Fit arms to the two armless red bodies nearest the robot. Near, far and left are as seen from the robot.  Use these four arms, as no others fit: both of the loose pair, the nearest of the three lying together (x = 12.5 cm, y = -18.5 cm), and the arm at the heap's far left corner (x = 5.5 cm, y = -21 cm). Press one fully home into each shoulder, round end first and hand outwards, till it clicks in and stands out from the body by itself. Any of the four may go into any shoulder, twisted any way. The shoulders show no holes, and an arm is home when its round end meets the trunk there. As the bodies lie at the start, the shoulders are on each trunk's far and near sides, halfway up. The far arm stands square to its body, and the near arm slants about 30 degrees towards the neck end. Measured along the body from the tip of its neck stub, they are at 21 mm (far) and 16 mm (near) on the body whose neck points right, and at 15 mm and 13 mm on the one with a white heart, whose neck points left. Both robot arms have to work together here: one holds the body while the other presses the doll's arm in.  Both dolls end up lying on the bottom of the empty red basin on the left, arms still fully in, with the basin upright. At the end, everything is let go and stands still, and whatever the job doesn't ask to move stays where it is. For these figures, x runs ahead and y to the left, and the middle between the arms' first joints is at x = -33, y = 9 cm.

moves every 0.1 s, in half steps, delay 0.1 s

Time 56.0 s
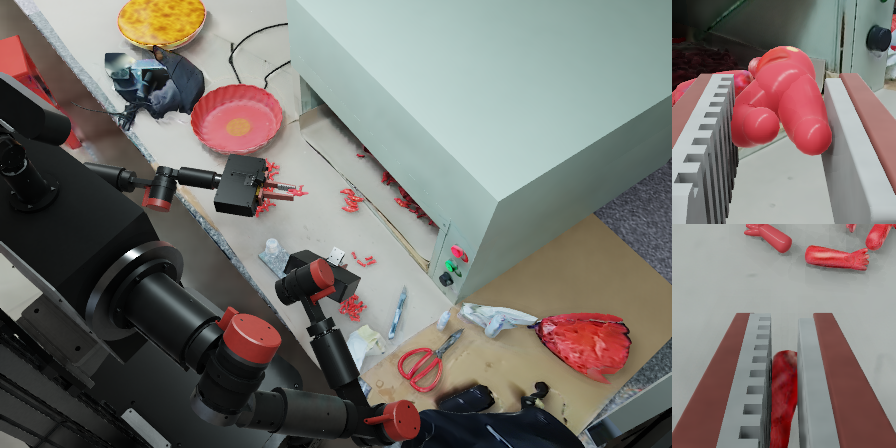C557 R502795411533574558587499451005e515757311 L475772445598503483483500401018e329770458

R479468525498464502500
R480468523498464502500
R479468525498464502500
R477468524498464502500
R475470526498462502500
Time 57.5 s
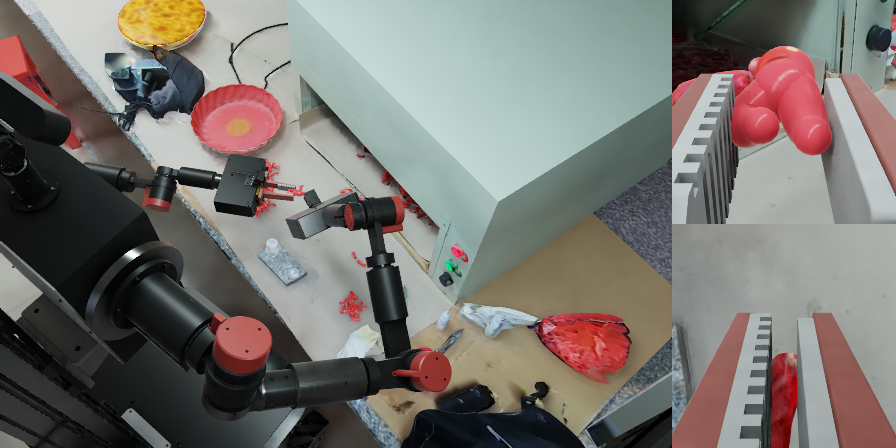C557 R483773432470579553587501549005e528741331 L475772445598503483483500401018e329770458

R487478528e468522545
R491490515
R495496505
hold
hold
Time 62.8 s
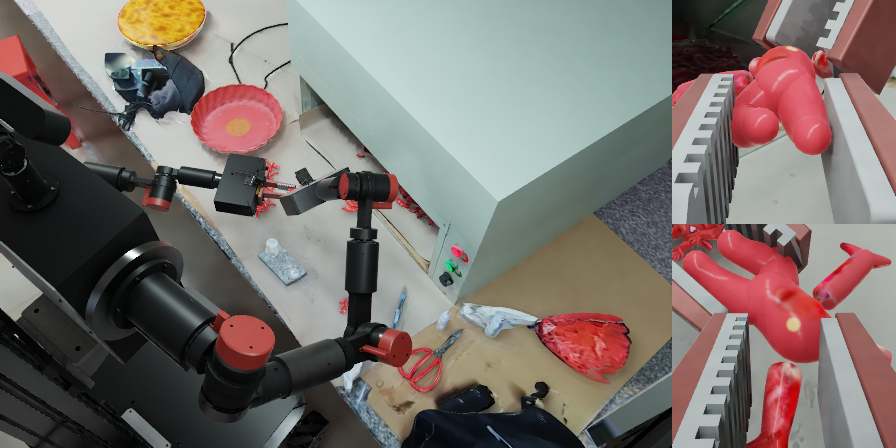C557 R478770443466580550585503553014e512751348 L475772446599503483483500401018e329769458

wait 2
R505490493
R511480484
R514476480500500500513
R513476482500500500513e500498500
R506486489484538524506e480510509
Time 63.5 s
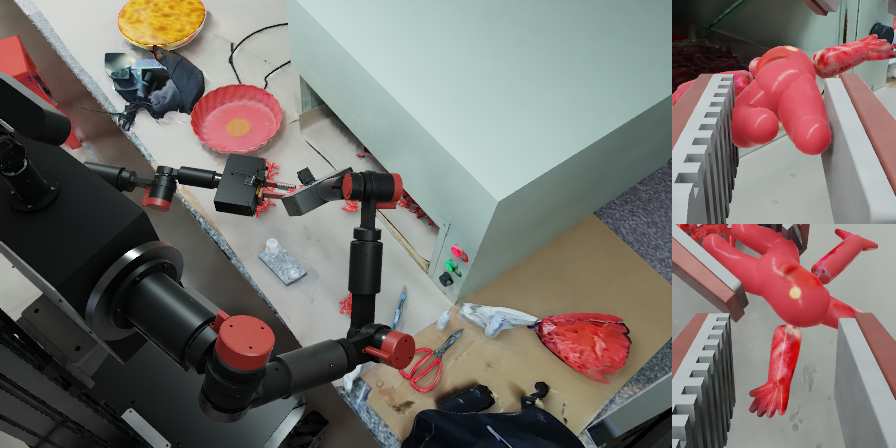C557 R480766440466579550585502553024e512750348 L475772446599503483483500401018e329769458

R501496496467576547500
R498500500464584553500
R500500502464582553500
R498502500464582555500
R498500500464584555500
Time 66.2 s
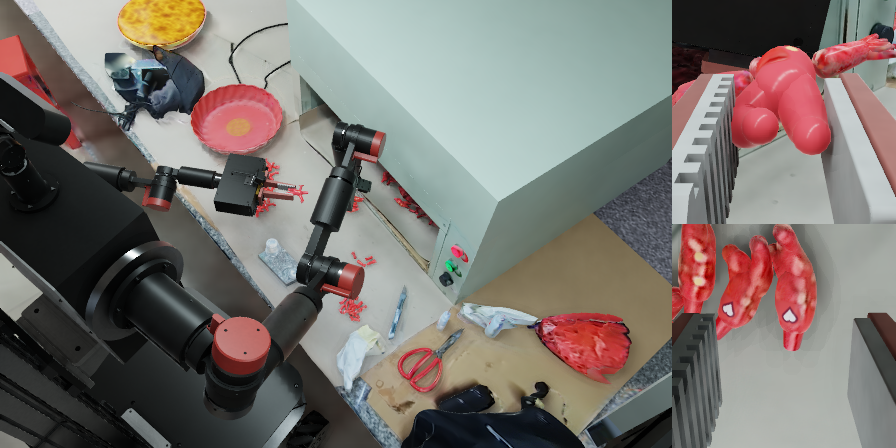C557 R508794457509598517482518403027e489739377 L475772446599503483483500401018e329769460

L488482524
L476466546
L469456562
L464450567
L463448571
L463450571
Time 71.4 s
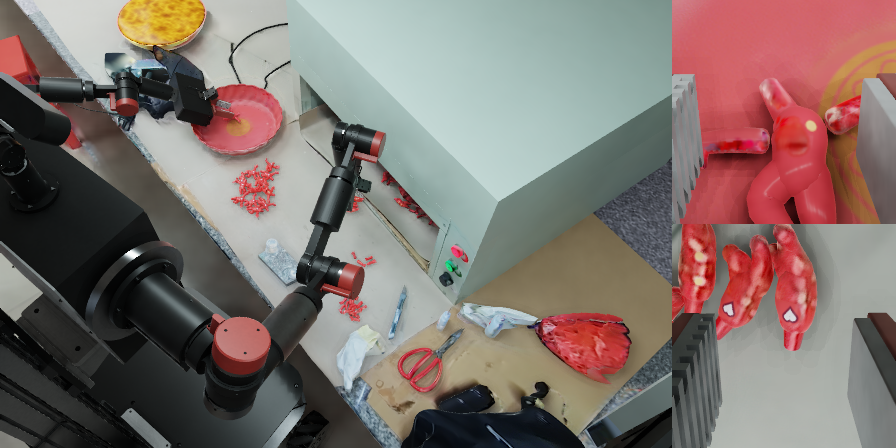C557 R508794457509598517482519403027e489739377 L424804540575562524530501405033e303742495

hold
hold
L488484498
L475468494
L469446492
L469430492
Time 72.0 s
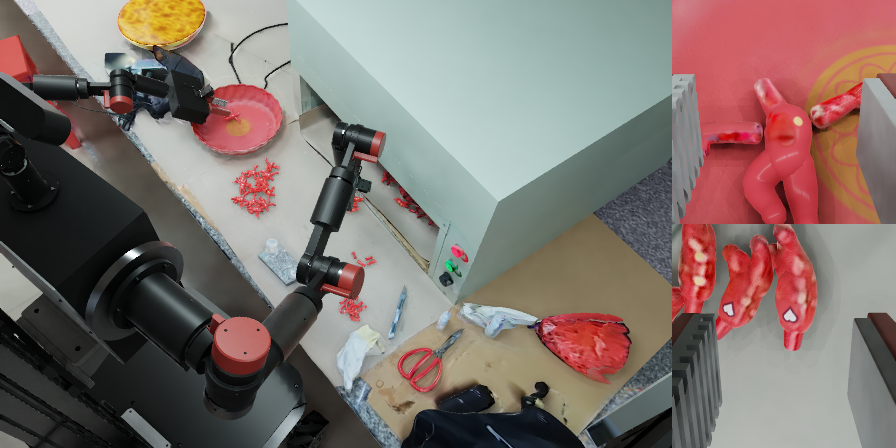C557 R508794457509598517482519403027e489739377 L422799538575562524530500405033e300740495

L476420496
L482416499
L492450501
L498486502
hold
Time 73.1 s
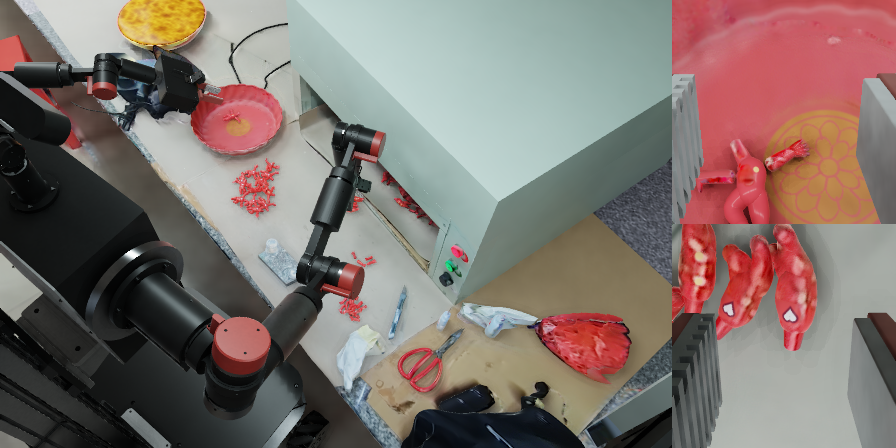C557 R508794457509598517482519403027e489739377 L424784530579558520525500403033e296738495

L630530316500532467500e567600429
L634510290499532461500e575604410
L629484277500530455500e578596394
L614456280498524453500e573582383
L596432302500518455500e569564384
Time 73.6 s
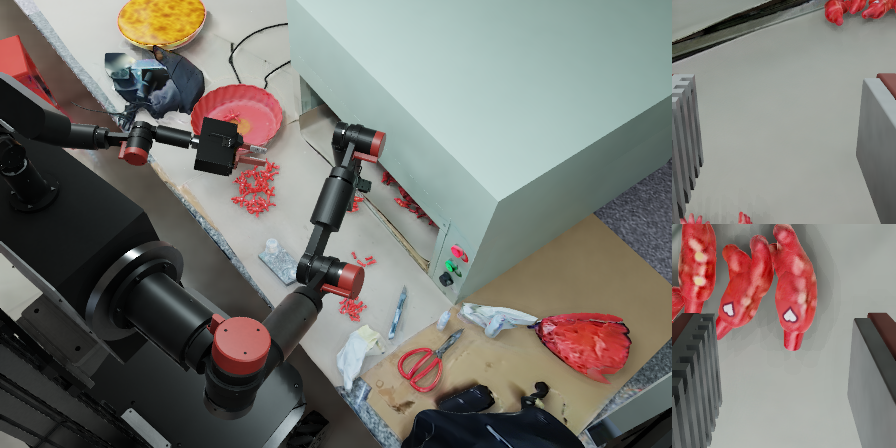C557 R508794457509598517482519403027e489739377 L457787479596528496496498400033e313761475

L573422336499512461500e559546397
L549430381499508469500e545528419
L526456432499504482500e525514452
L511482473497500493500e509504481
L503496494
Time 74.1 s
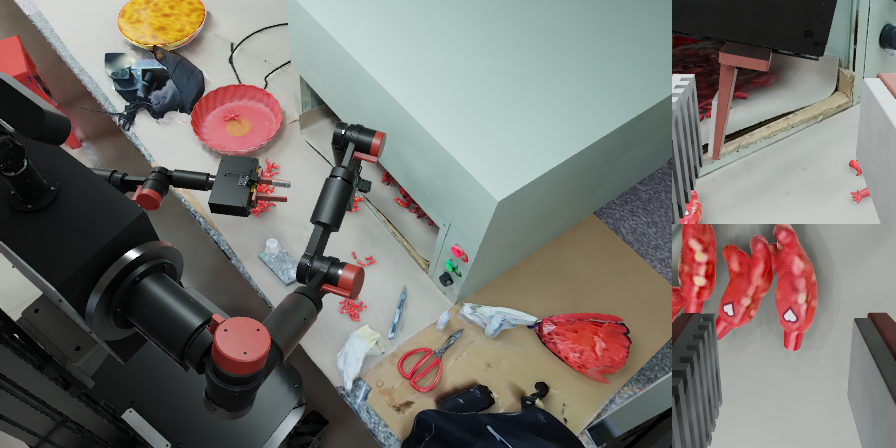C557 R508794457509598517482519403027e489739377 L471773447599501486486501401033e325771454

hold
hold
hold
R496510501500500500495 L500500500513500496500
R491518505500500500495 L500500500525500496500
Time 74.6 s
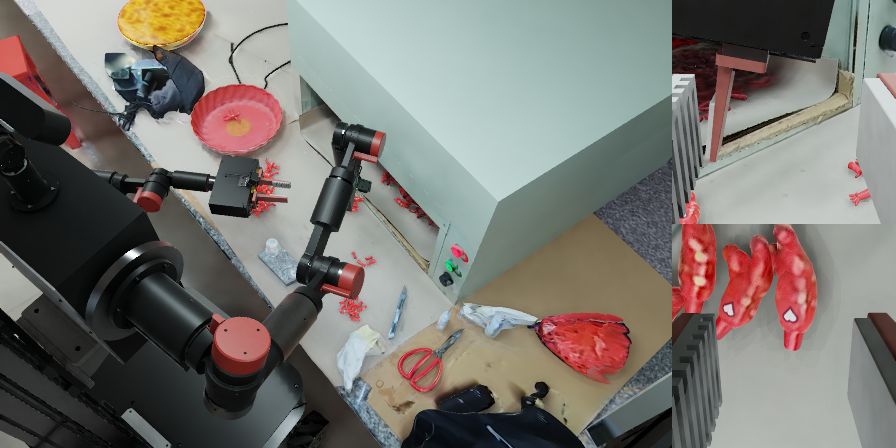C557 R508794457509598517482519404026e489739377 L471772446599501487487502401033e326772453

R491516503500500500492 L500500500523500498500
R491514503500500500494 L500502500510500500500
R491514503
R491514503498500502500
R491514503
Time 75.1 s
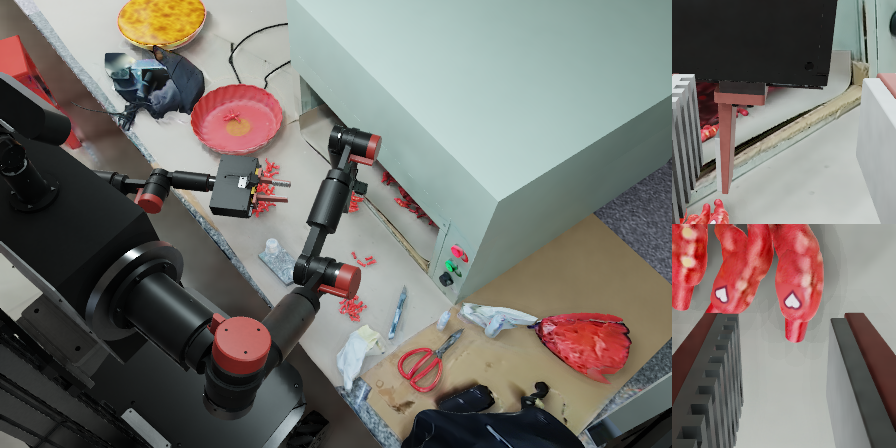C557 R506798458509598517481518403018e487740378 L471773447599501487487514402033e326772453

R493512503e483502503
R494508501e483504503
R494510501
R495510503
R496508501
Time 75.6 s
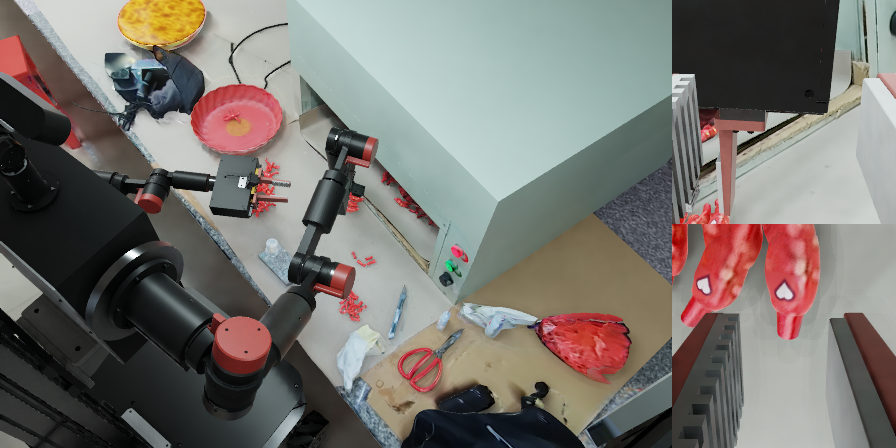C557 R504801459509598516481518403017e485740378 L471773447599501487487514402033e326772453

R496508501
R498508502
R498506502
R498506500
R498506500
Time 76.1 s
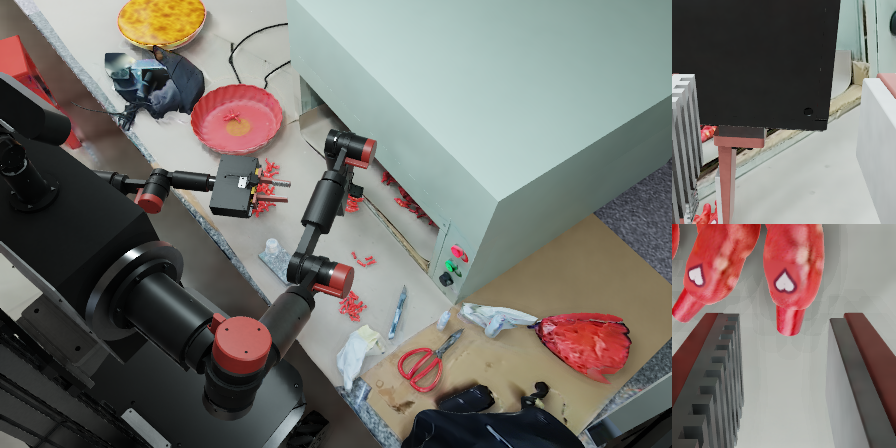C557 R503803459509598516481518403017e484740378 L471773447599501487487514402033e326772453

R498506502
R498504502e487498506
R498504502e487498506
R496506501
R498506500
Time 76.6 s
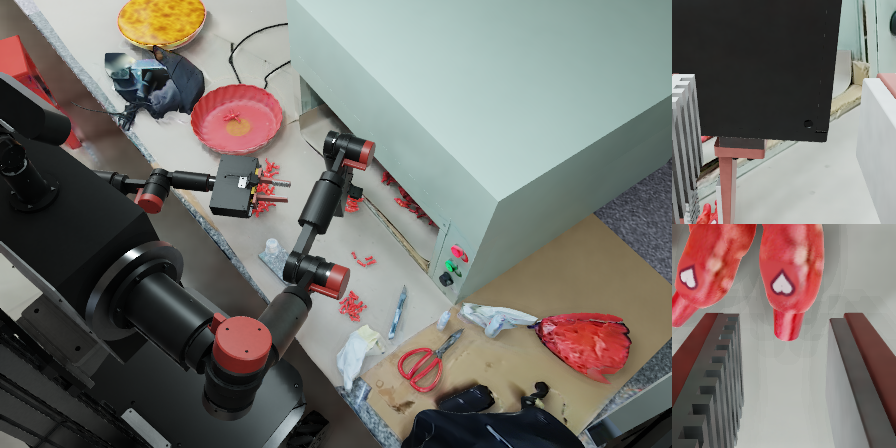C557 R503804459509598516481518403017e482741379 L471773447599501487487514402033e326772453

R500506500
R500506502
R500506502
hold
hold
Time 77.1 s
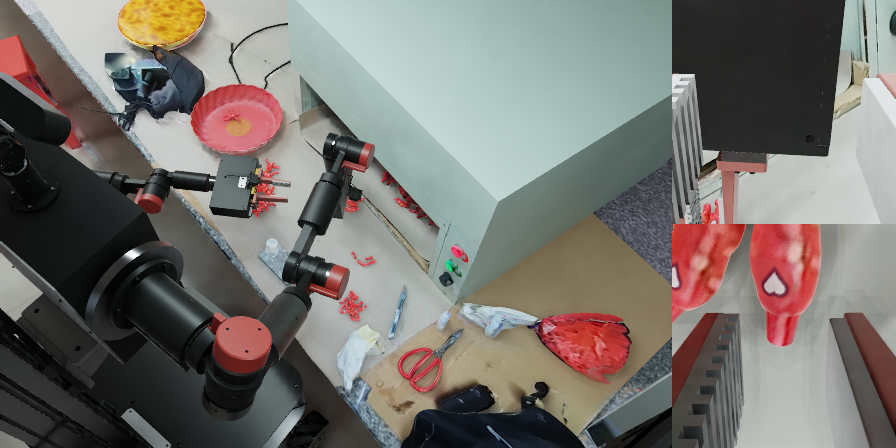C557 R503806459509598516481518403017e482741379 L471773447599501487487514402033e326772453

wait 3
R500502500
R498504502
R496506501
R498506502
R500506502
R500506500
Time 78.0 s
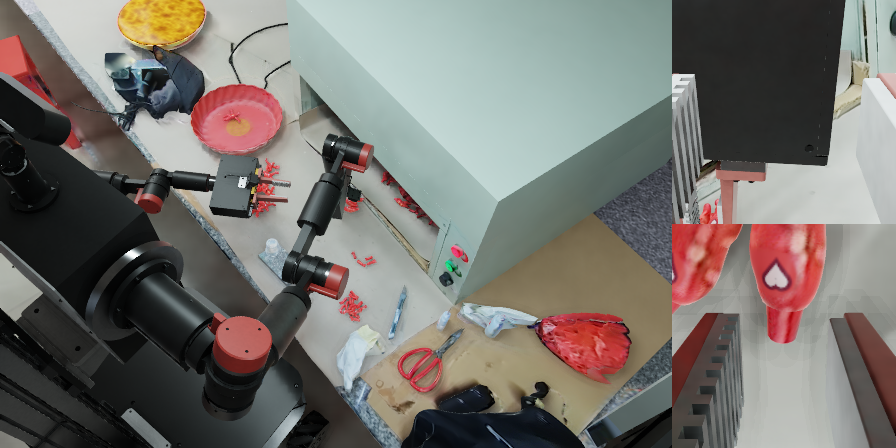C557 R502807460509598516481518403017e482741379 L471773447599501487487514402033e326772453

R500504500
R500506502
R502504500
R500504500
R500506500
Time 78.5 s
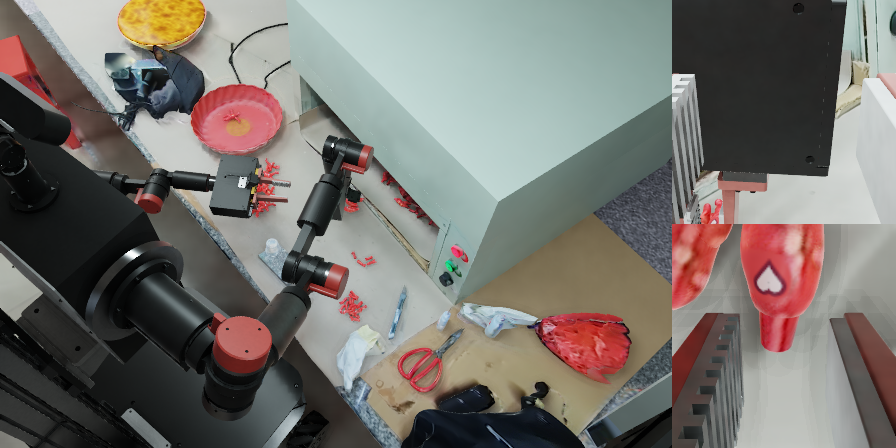C557 R502809460508598516481517403017e481741379 L471773447599501487487514402033e326772453

R500506500
R500506500e491496505
R500506500e491496505
R498504502
R500506500
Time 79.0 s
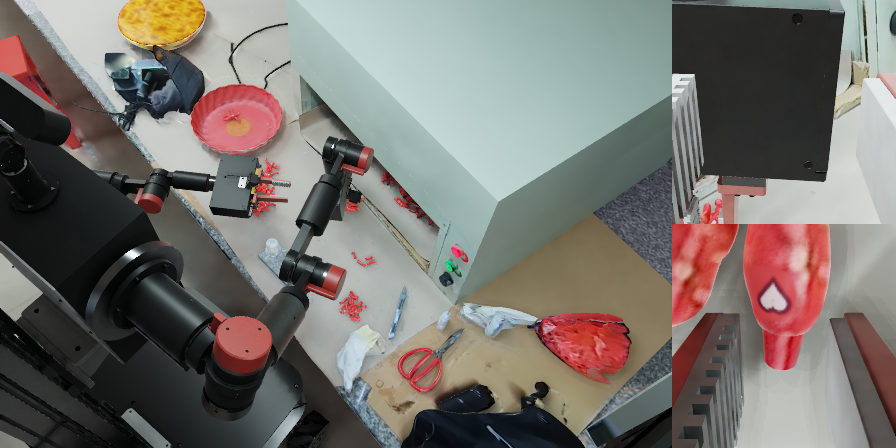C557 R503809460509598516481518403017e480741379 L471773447599501487487514402033e326772453

R500500500
R500500500
R500502498
R500498498
hold
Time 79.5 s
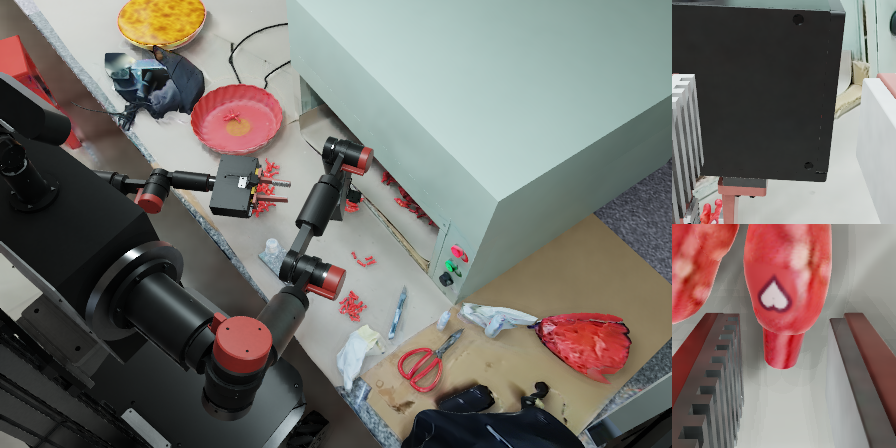C557 R503810460509598516482518403017e480741379 L471773447599501487487514402033e326772453

R502500498
R504500499
R506500499
R506498499
R504498499
R504500499
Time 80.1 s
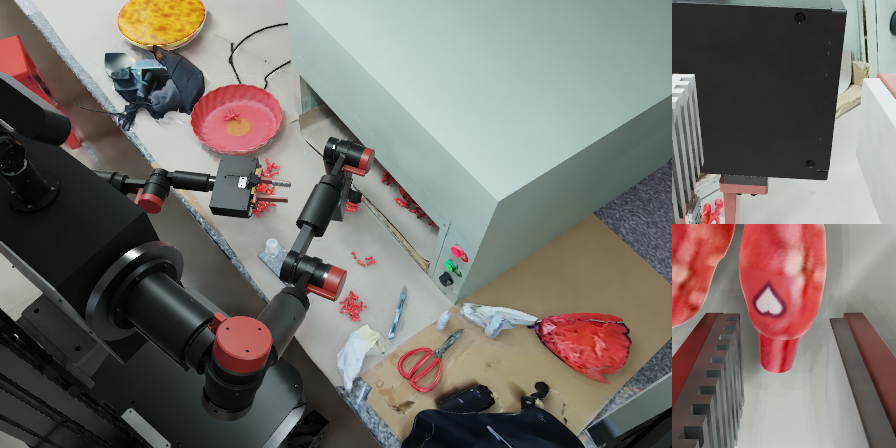C557 R503810460509598516481518403017e481741379 L471773447599501487487514402033e326772453

R506500499
R507500497
R507500497
R506502499
R506502499
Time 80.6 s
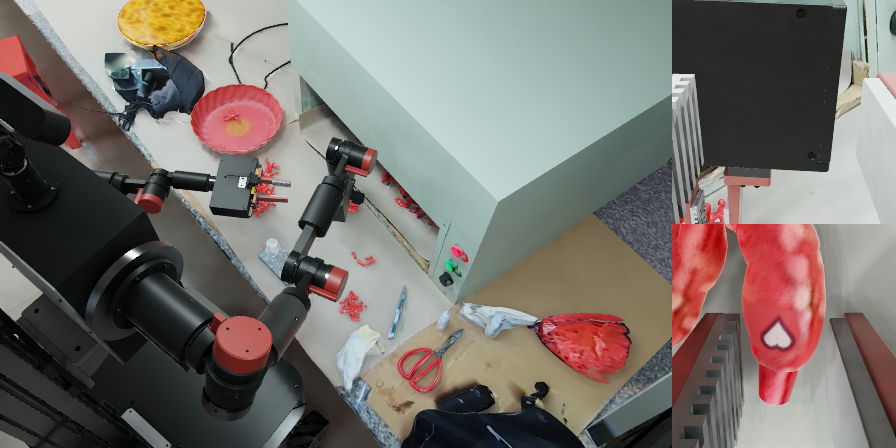C557 R505809459509598516481518403017e481741379 L471773447599501487487514402033e326772453

R506500499
R502500500500500500495
R500500500500500500495
R500500500500500500493
R500500500500500500494
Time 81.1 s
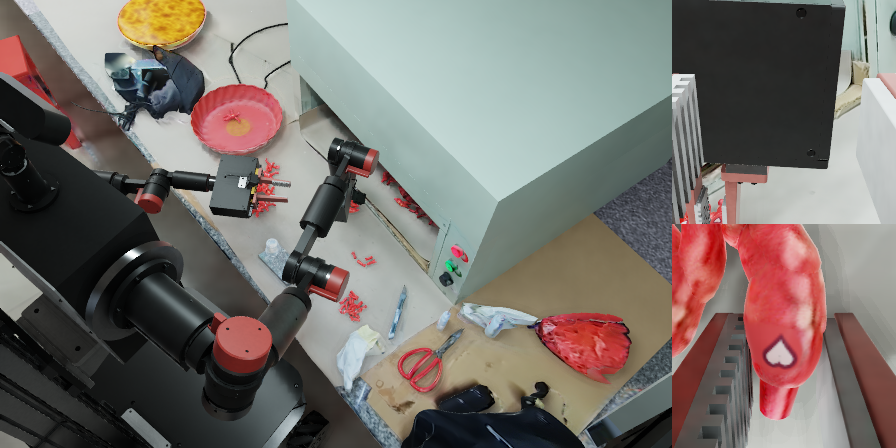C557 R505809459509598516481518403013e482741379 L471773447599501487487514402033e326772453

R500500500500500500494
R500500500500500500495
R500500500500500500495
R500500500500500500505
hold
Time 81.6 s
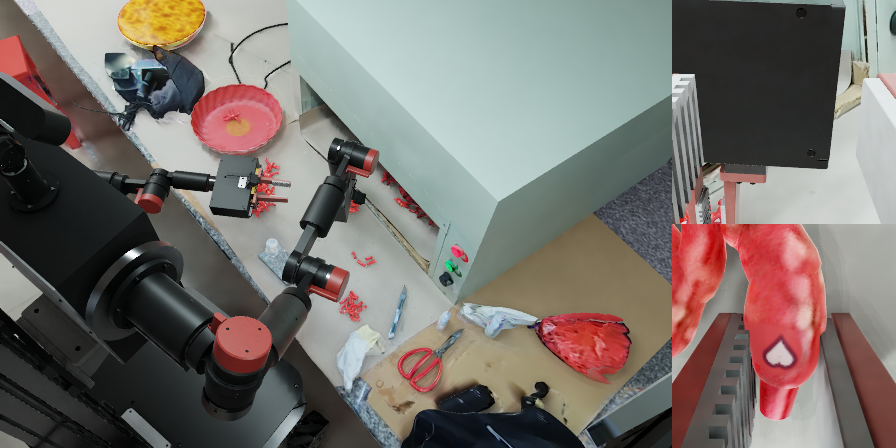C557 R505809459509598516481518403012e482741379 L471773447599501487487514402033e326772453

hold
hold
R498486498
R497470495
R488454488500494502500
R479444482499490504500
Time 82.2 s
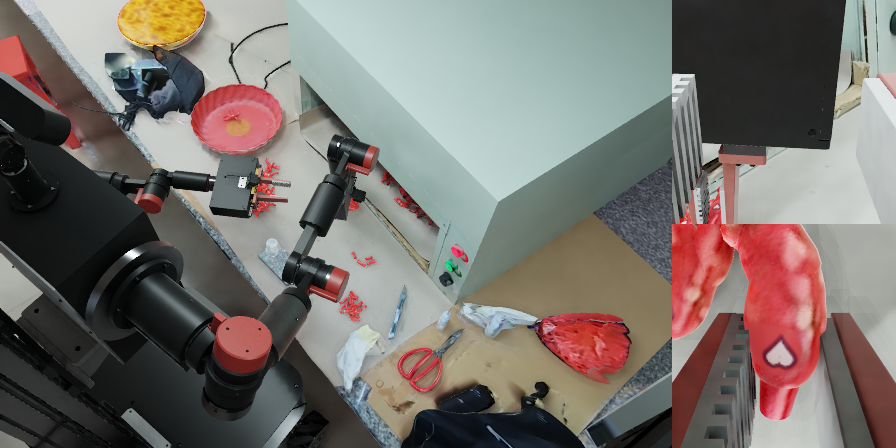C557 R505805458508598516482517403012e482741378 L471773447599501487487514402033e326772453

R468438476499484506500
R458434470499480508500
R462444473499482508500
R469454478499484506500
R484474487499444496500
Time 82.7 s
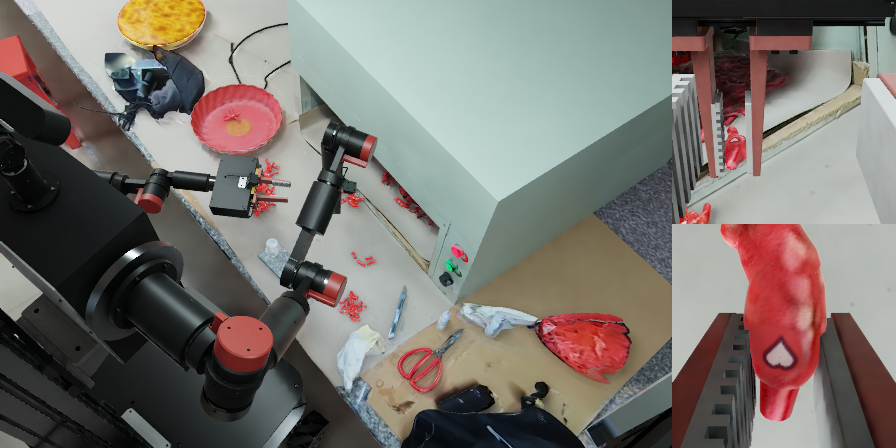C557 R497789452501599515496515401012e481743377 L471773447599501487487514402033e326772453

R496492497500404486500
R502500500501396484500
R502500500501396484500
R502500498503396484500e515500495
R502500498503396484500e513500494
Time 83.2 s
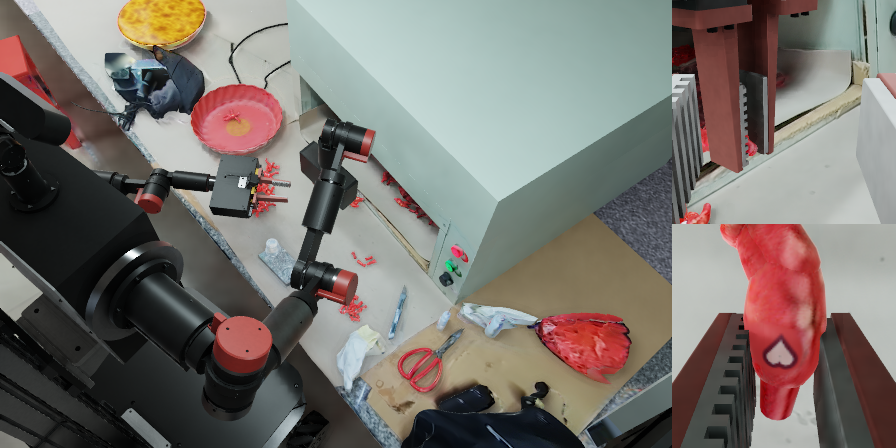C557 R494787451499599515569512428012e486742376 L471773447599501487487514402033e326772453

R500500500501396484500
R500500500501396484500
R502500500501396484500
R502500500501396484500
R502498500503396484500
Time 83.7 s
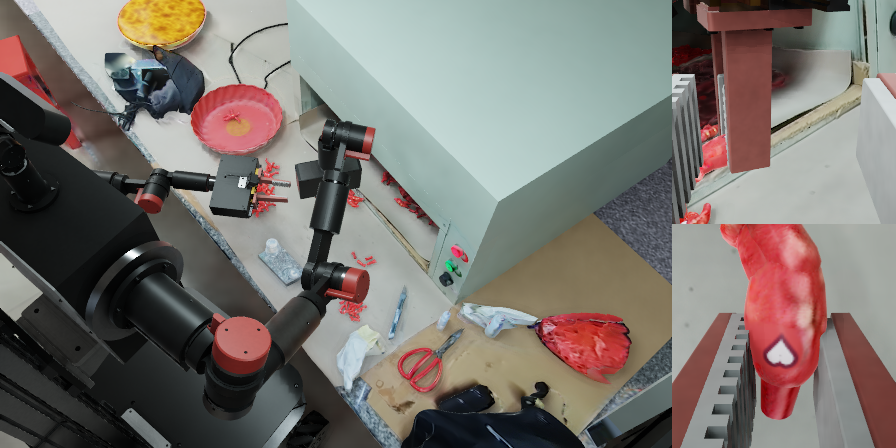C557 R494787451499599515595496532012e492741375 L471773447599501487487514402033e326772453

R502500500503396484500
R478478484501434494500
R455456466499470504500e488510498
R443446466499480508500e477508506
R438446471499484508500
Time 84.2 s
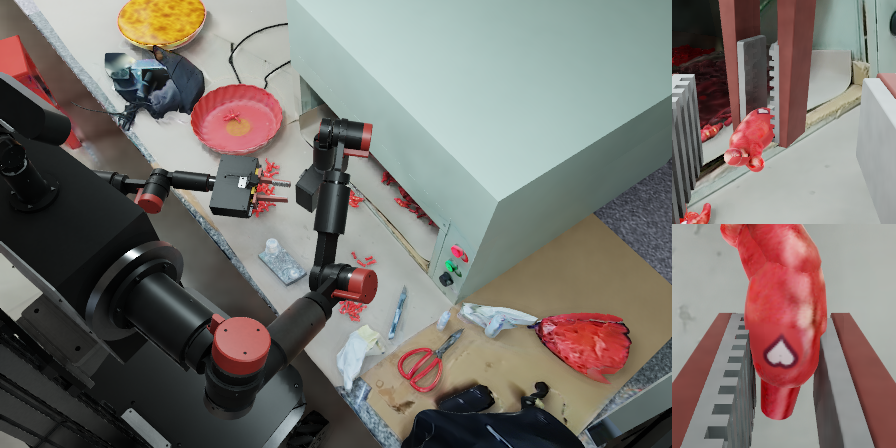C557 R489782446495599515556491582012e495741374 L471773447599501487487514402033e326772453

R447452489499490504500
R457462503
R477480506
R494494501e487502504
hold
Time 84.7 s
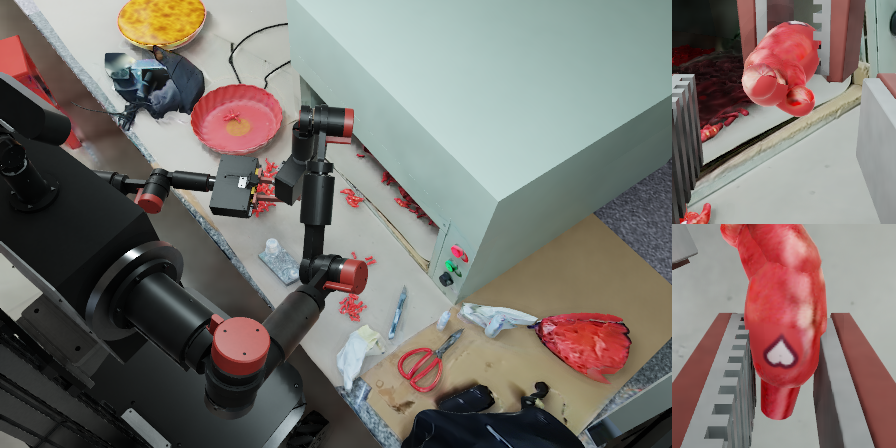C557 R478772444492599514551492586012e490739377 L471773447599501487487514402033e326772453

hold
hold
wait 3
L502500498490502500495
L506498499479502502495
L508498499479502502495
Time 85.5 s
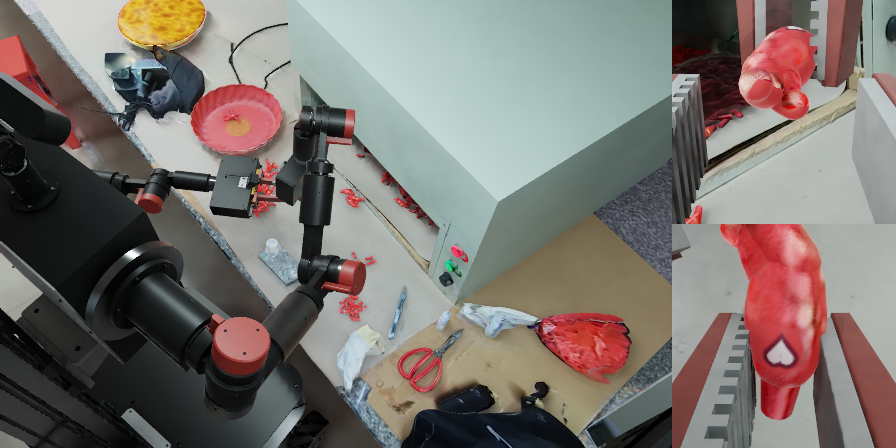C557 R478772444492599514552492585012e490739377 L472772446599501487487511402031e326772454

L509500497479502504500
L509498497479502504500
L509498497481502503500
L504498499489500502500
hold
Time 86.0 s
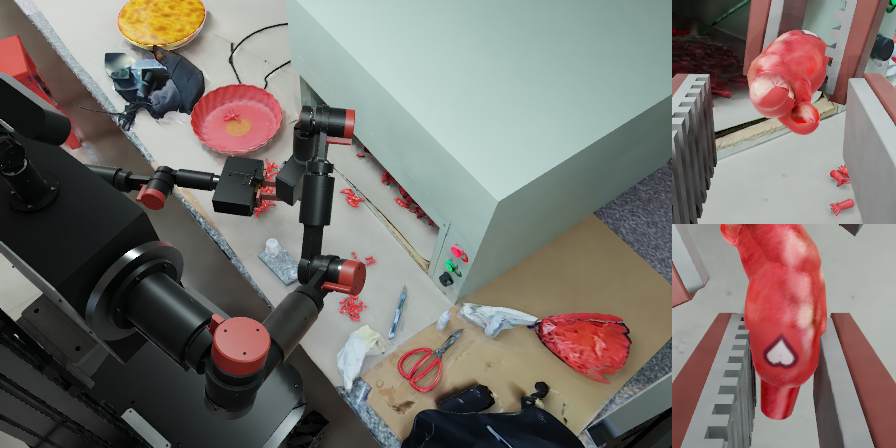C557 R478772444492599514552492585012e490739377 L474773446599502485485491402027e328770456

hold
hold
hold
L500500500500500500495
L500500500500500500495
L500500500500500500491
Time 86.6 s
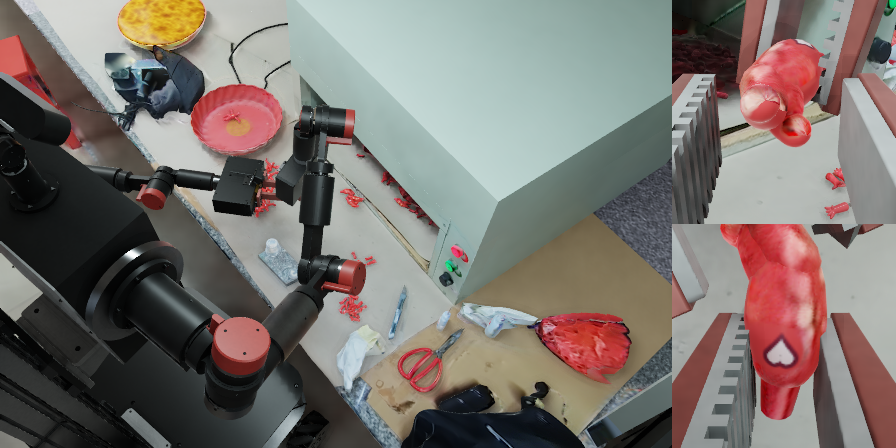C557 R478772444492599514552492585012e490739377 L474772446599502485485490402024e328771456

L500500500500500500491
L500500500500500500491
L500500500500500500492
L500502500500500500493
L500500500500500500494
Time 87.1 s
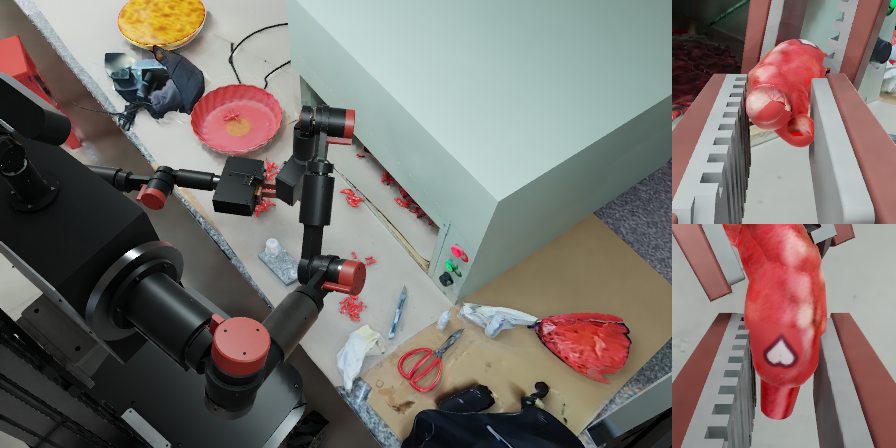C557 R478772444492599514552493585012e490739377 L474772446599502485485490402013e328771456

L500500500500500500495
L500500500500500500495
L500500500500500500505
hold
hold
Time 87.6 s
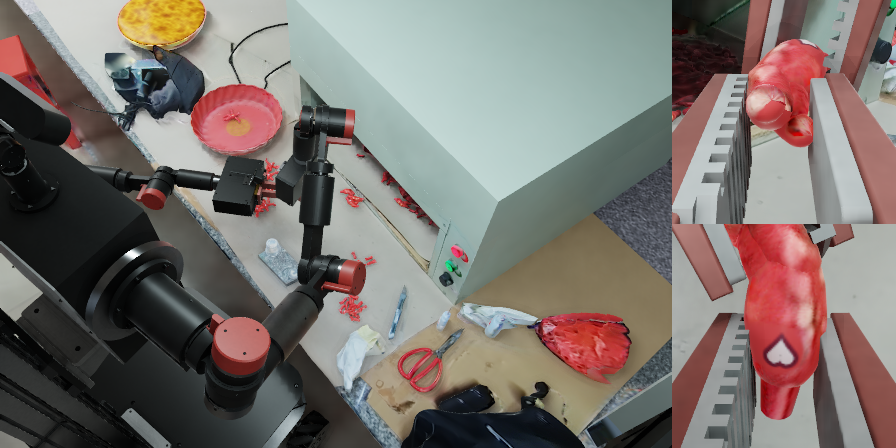C557 R478772444492599514552493585012e490739377 L474772446599502485485490402012e328771456

hold
R500502500500500500514
R500500500500500500513
R500500500500500500507
hold
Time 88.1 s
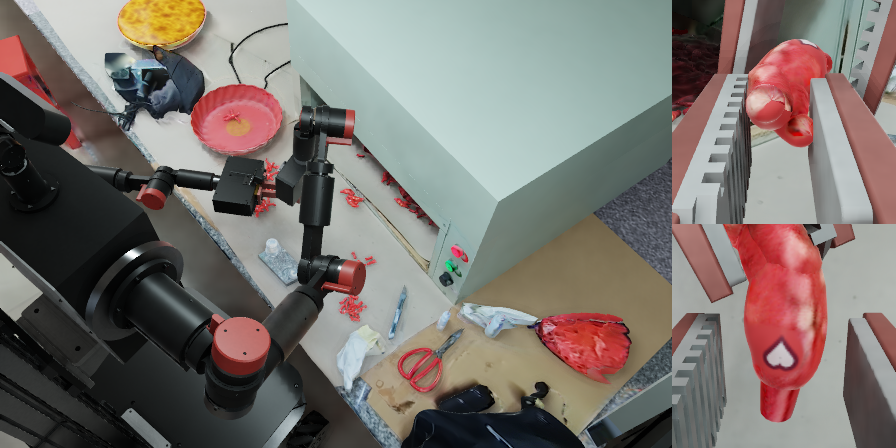C557 R478772444492599514552493585025e490739378 L474772446599502485485490402012e328771456

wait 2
R502484498
R503466494
R518454489
R535448486
R547454484e517480505
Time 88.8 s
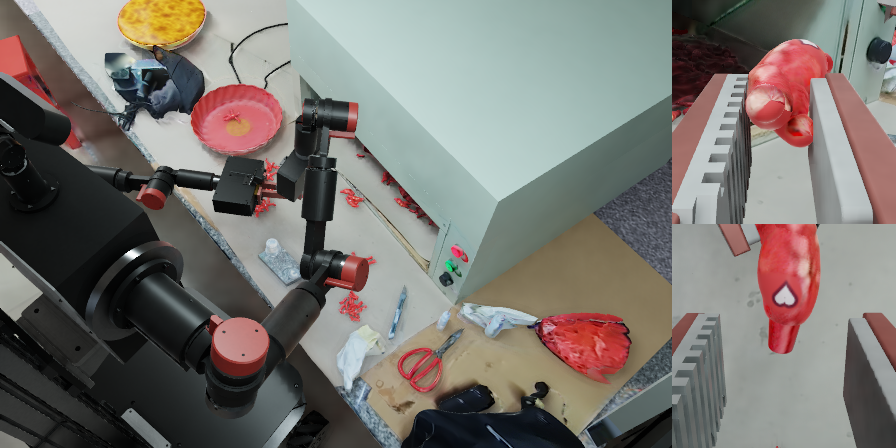C557 R479766443491599513551493586025e491737379 L474772446599502485485490402012e328771456

R552460481e518484501
R530478489495548505500
R509492497492594511500
R498500500491604515500
R500500500491604515500
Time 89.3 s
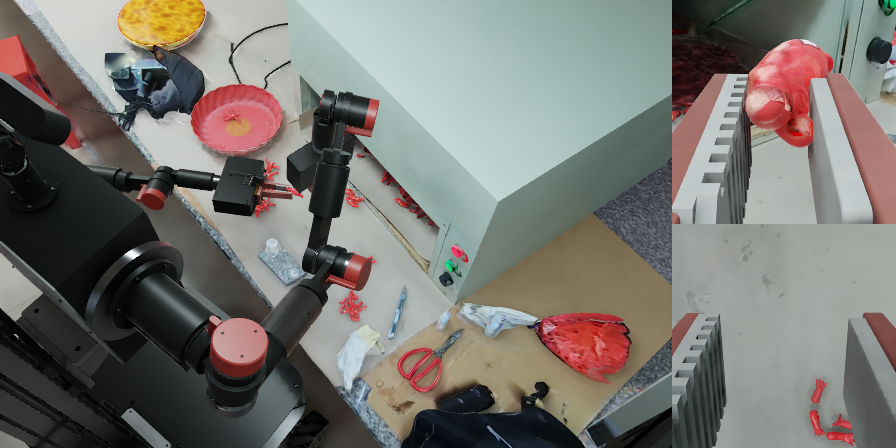C557 R489758439492599514584499554025e491734380 L474772446599502485485490402012e328771456

R498500500491604515500
R498500500491606515500
R498502500489604514500
R498502502489604514500
R498500502491604515500
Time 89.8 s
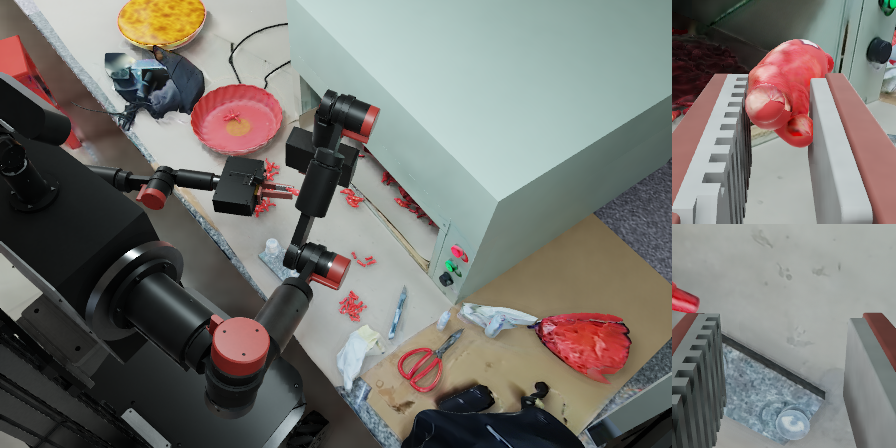C557 R489758439492599513589513456025e482734383 L474772446599502485485490402012e328771456

R498500500492604513500
R498500500492604513500
R498500500491604515500
R498500500491604515500
R498500502491604515500
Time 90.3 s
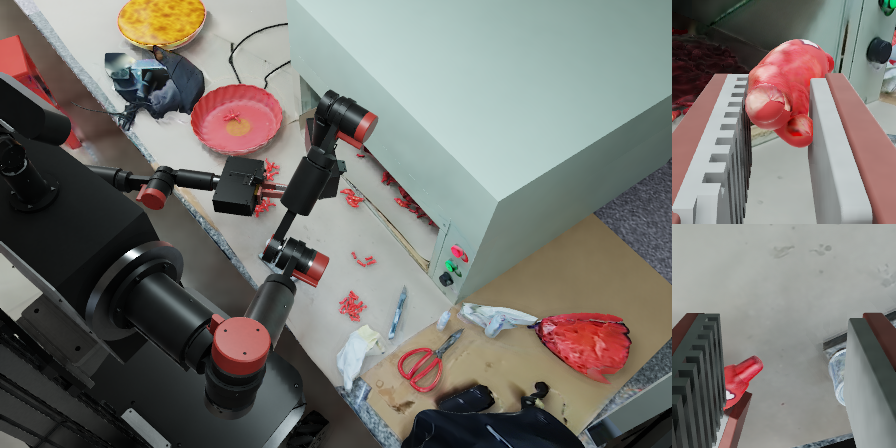C557 R489758439492599513507514401025e472733385 L474772446599502485485490402012e328771456

R498500502491604515500
R498500500491604515500
R498500500491604515500
R500500502491604515500
R498500502489604514500e489492504
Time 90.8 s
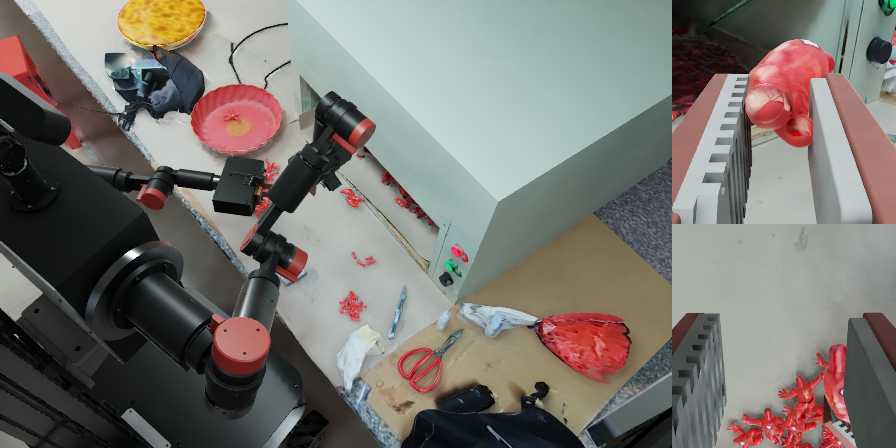C557 R489759439491599514419501442025e463730387 L474772446599502485485490402012e328771456

R498498500489604514500e494496501
R500500500495556507500
R500500500500510500500
hold
hold
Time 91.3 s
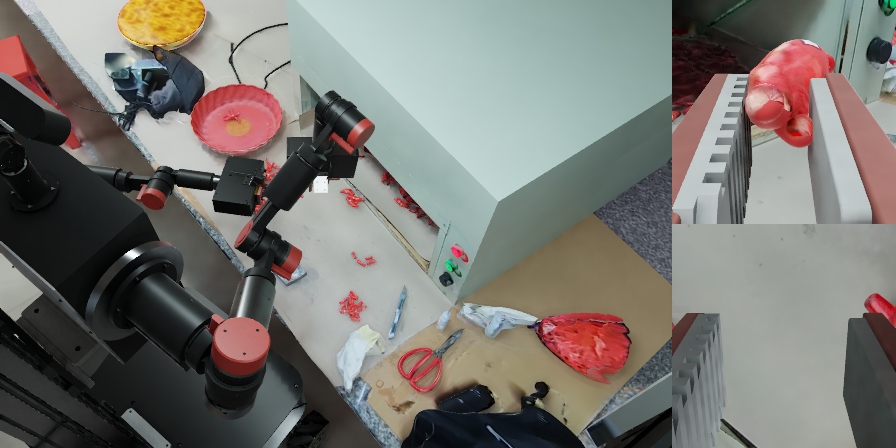C557 R489758439491599514400492494025e462729387 L474772446599502485485490402012e328771456

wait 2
R516522499496502497500e511510496
R552580491486502487500e536538482
R588646471473502479500e560566460
R602688441465502480500e571580443
R589684420466500484500e564574438
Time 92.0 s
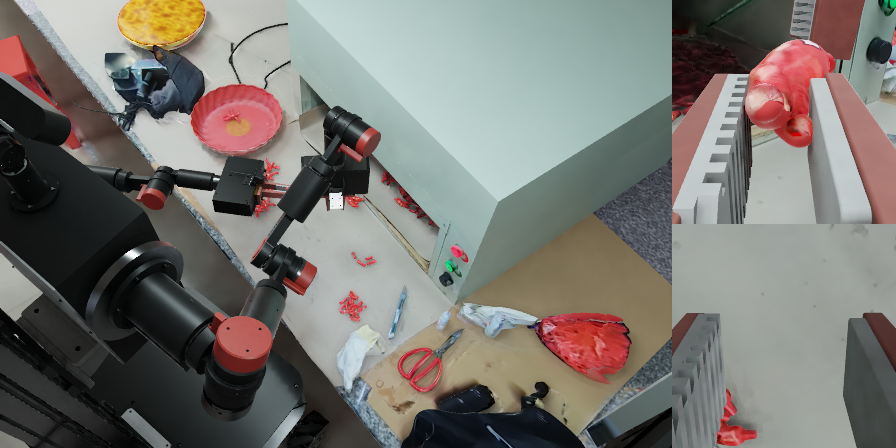C557 R501780436502600501400502495025e468737383 L474772446599502485485490402012e328771456

R559628431477500490500e541550452
R524552468490502496500e516520480
R505508495
hold
hold
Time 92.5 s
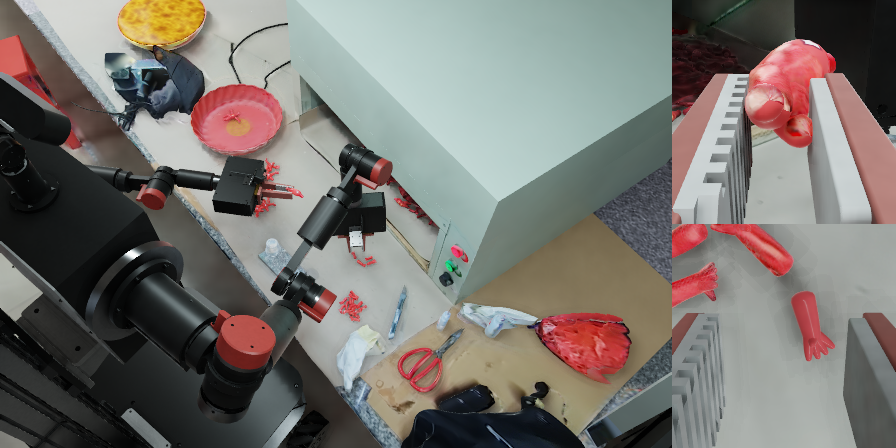C557 R512801425508599487400507495025e477747374 L474772446599502485485490402012e328771456

hold
R500502500498496500495 L500500500458500507500
R498506502496492501495 L500500500414500513500
R498506502496490501492 L500500500402500515500
R498506502496490501494 L500500500402500515500
R498508502496488501500 L500498500402500515500
